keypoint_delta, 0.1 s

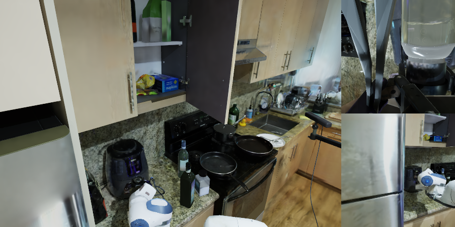R -176 744 860, -18 21 96, -98 0 -18, 53. Camera 1019, 0 38 93, 100 0 0

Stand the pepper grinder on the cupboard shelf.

R506446515461499493540499507
